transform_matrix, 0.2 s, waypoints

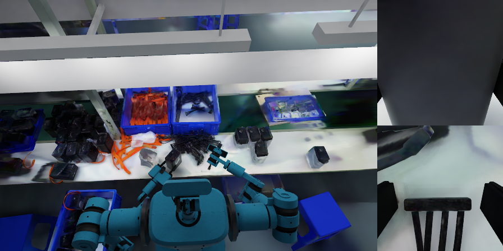R 579 -233 21, 47 -13 -87, -47 -87 -12, 66. L 461 121 75, 77 -64 -1, -64 -77 0, 72. Camera -167 -8 1470, 56 -1 -83, -4 -100 -2
right matrix: 0.748 -0.471 0.467 0.579 -0.468 -0.874 -0.132 -0.233 0.471 -0.120 -0.874 0.021; gripper: 0.066
left matrix: 0.002 -0.644 0.765 0.461 -0.006 -0.765 -0.644 0.121 1.000 -0.003 -0.005 0.075; gripper: 0.072

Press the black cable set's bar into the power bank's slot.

right gripper: 0.067
left matrix: 0.000 -0.643 0.766 0.462 -0.006 -0.766 -0.643 0.121 1.000 -0.005 -0.004 0.075
